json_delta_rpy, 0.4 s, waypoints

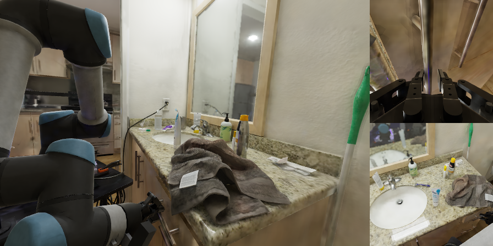R 539 85 -88, -13 89 -44, -23 -45 -86, 22. Camera 831 -197 234, -59 80 -13, 80 60 5

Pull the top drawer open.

{"arm": {"position": {"x": -13.7, "y": -32.0, "z": 3.2}, "rotation": {"roll": -9.2, "pitch": 4.7, "yaw": 0.4}, "grip": 0.25}}
